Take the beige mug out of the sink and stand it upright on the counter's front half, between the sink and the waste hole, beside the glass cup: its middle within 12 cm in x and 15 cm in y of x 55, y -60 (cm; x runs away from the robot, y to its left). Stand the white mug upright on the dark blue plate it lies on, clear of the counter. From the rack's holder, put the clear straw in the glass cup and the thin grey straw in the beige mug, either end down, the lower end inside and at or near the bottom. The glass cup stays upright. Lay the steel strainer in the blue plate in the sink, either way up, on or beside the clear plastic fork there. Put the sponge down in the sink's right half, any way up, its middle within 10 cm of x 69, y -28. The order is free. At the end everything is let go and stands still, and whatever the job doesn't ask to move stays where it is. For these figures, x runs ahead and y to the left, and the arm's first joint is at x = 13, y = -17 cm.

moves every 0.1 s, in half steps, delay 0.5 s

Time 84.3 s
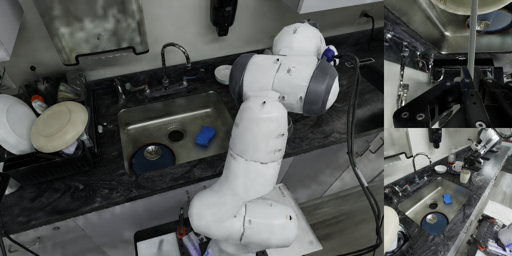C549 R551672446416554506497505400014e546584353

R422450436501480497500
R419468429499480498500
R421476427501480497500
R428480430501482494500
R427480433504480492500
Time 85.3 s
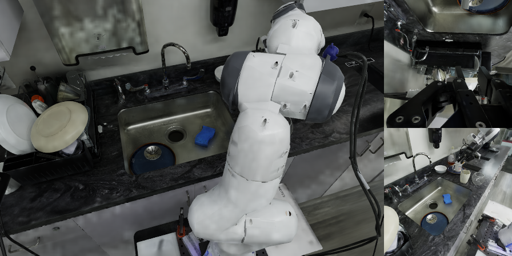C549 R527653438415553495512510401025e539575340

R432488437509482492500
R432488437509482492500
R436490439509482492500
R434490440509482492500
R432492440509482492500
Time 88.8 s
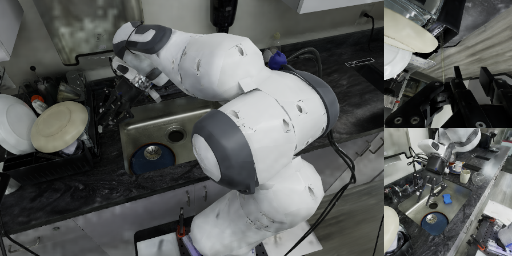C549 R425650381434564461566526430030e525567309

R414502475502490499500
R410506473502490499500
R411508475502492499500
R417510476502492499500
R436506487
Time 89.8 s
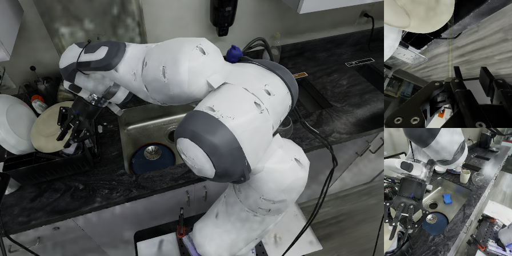C549 R397655365440567457574528439030e517568315

R467502498
R468502499
R471500500
R470500498
R471498500
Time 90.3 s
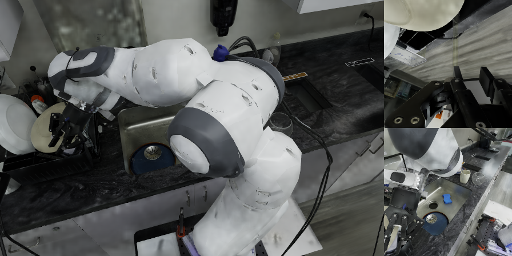C549 R392658362441567456575528441030e514569318

R476496504
R480494506
R483492507
R483490507
R483490507
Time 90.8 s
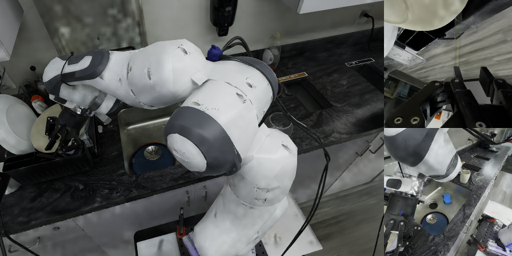C549 R388660360441568456576528441030e512569319

R486492507
R491496504
R497500502
hold
hold
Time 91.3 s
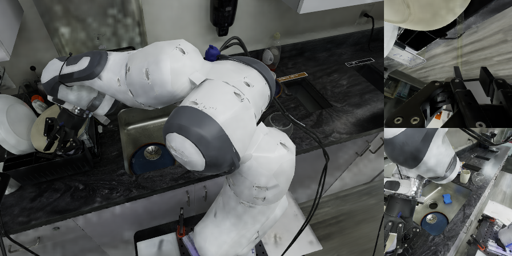C549 R387660360441567456576528441030e512570320

hold
hold
hold
hold
hold
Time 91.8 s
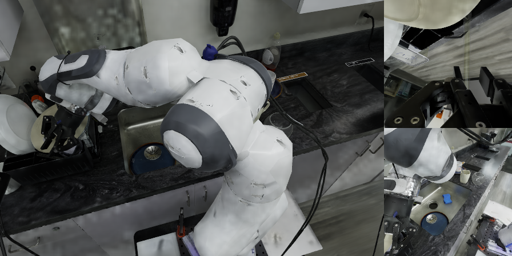C549 R386660361440567456575528440030e511570321

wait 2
R497504495
R491510489
R480520484
R472530483
R470532487
R473530492
R480518499
R483510504
R487504506
R488502508
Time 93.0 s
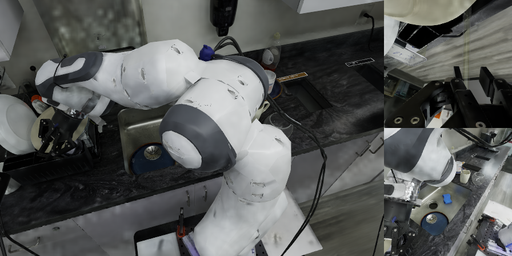C549 R383662358441567455576528442030e510570321

R490502507
R490502507
R491502504498502501471
R491502501498502501471
R493502500498502501474
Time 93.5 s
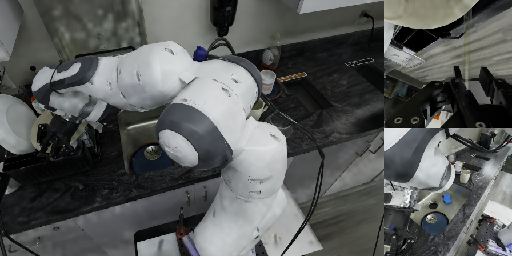C549 R382664357442568455577527442030e508571322

R496502501498500501483
R500500500500500500490
R502500499500500500490
R501494497500500500490
R502488496
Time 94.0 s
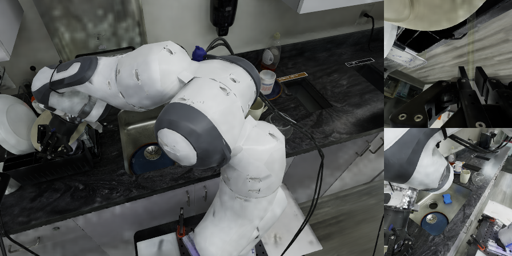C549 R381664357441567455576527441014e508571323

R503476493
R505464489
R509452485
R513444480
R519436471
R524434467
R528430462
R531428460
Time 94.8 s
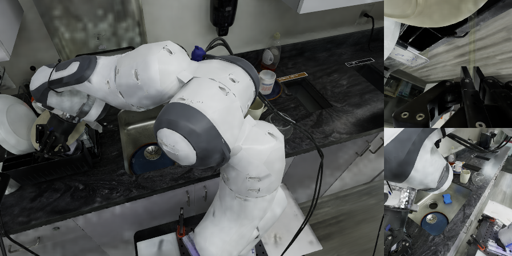C549 R379663357440567456575528440010e508571323

R535426458
R536424457499496496490
R537422454501496494490
R536420452501496494490
R533444464501496494490
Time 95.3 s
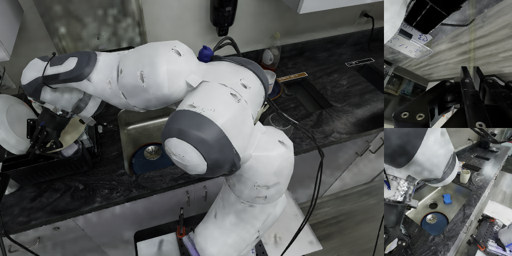C549 R379651353438566456574529439010e511569317

R531468475503496493490
R530490487502496492490
R529502493502496492490
R529506493502496492490
R527506494502496492490
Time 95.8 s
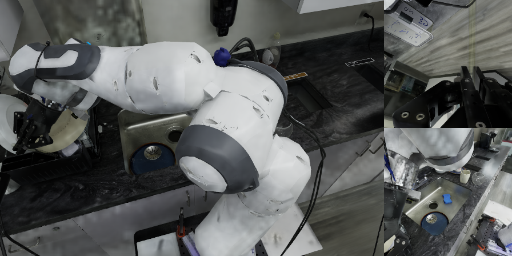C549 R379638347438565456574529439010e516568311

R527504497501496494490
R522500500
R516500502
R510500501
R504502499
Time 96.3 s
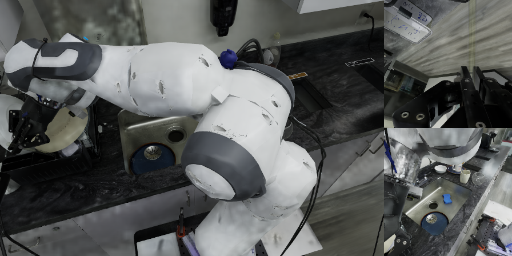C549 R380636345439565456574529440010e518567309

hold
hold
hold
hold
hold
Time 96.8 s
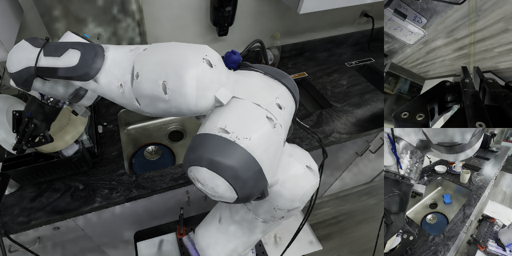C549 R383636345441567455576528441010e519567308

R518494510499504498490
R540490517498508497490
R567486525498512494490
R586482529498516494490
R582482523498514494490
R586484522498514494490
R588488521497514492490
R581492521497514492490
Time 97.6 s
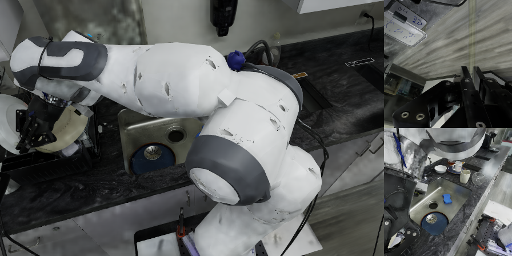C549 R387635347440567456575526439010e521567306

R583492524498514494490
R586492525498514494490
R580494524498512494490
R583494524497512495490
R584496526497512495490
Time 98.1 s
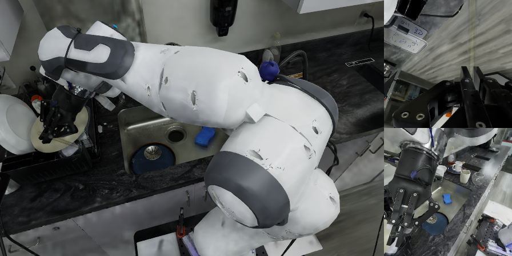C549 R401632353439568460570523433010e527567299

R579496525498512497490
R583498527499510496490
R584498529499510496490
R580500527499510496490
R582500530498510497490
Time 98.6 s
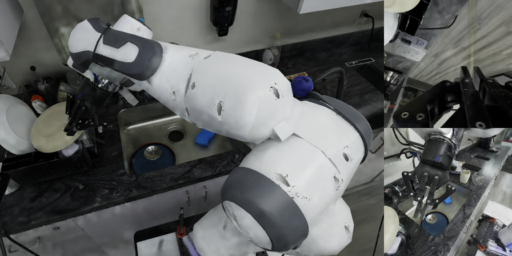C549 R416631358439570463566520427010e533568292

R585502530498508497490
R579502529498508497490
R580504531499506498490
R583506532501506497490
R580508531
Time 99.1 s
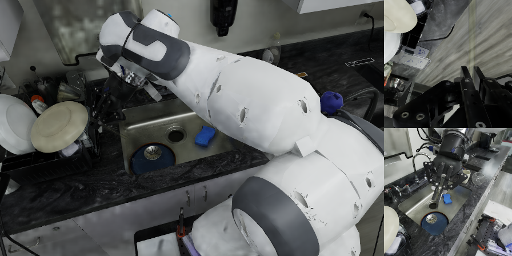C549 R432631364438571467561517423010e537569287

R581508533502504499490
R584508533
R580508534503502501490
R582510534503504501490
R584510536
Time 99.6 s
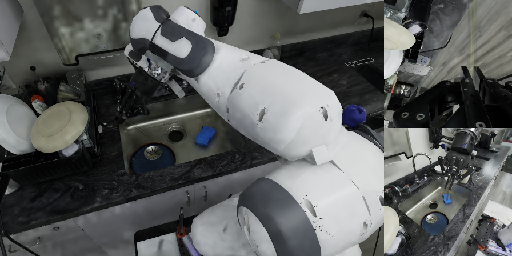C549 R449633371439573469557513419010e540570284

R580510534502502499490
R581508535502502499490
R582510537502502499490
R579508539500502500490
R581508543500502500490
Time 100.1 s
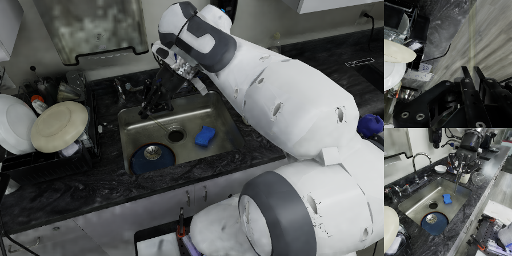C549 R464634377438573471554512417010e541571283

R581508547500502500490
R579508551501502497490
R581508554
R584508555501502497490
R581506554
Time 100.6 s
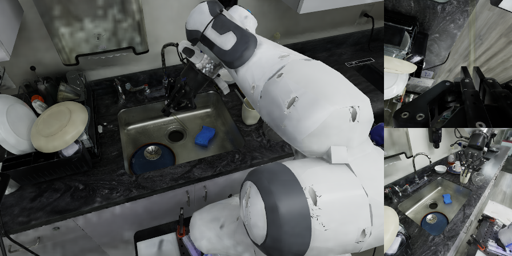C549 R480637381438574473551512415010e541571283

R582508556498502497490
R585508557498502497490
R582508556499502496490
R585510557499504496490
R588510557499504496490
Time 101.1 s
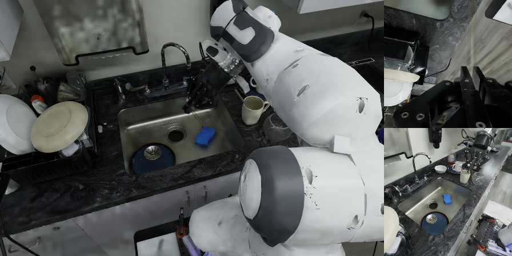C549 R496639387438574476547511412010e541570286

R584508555499504496490
R585510557497504495490
R588510557497504495490
R585512557498502494490
R589512559498504494490
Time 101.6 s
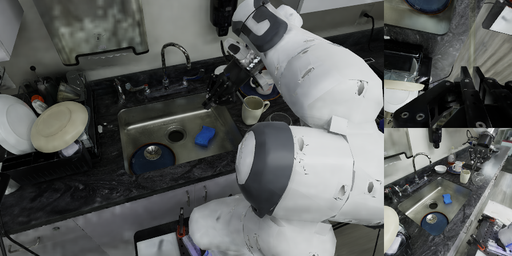C549 R513641394438575479542509410010e541568292

R589514559498504494490
R587512555498504494490
R590514556498504494490
R591514558497504492490
R588514557497504492490
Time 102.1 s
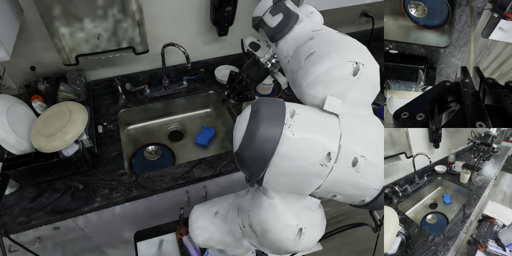C549 R527643400438576481537507407010e540567299

R589516559497504492490
R592518559497506492490
R589520559496506493490
R583532558497504495490
R579544558498504497490
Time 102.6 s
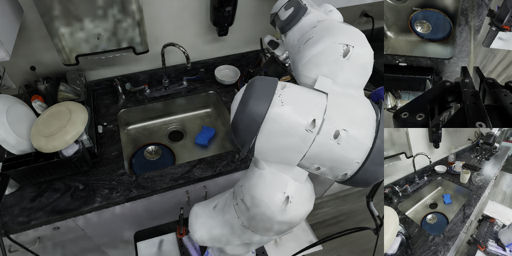C549 R544646406439578485530505405010e540567310

R560544554499502498490
R543558551
R532572548502500499490
R520560544
R520572544
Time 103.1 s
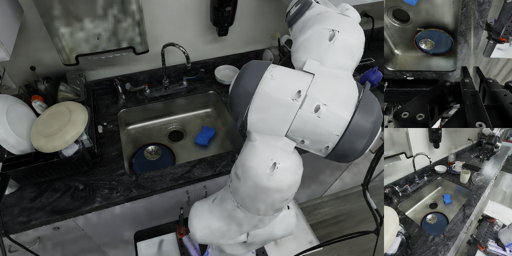C549 R559649411442580486525502403010e540568320

R519576543507500500490
R515568541507500500490
R515568538508500502490
R515564538508502502490
R516558535510502501490
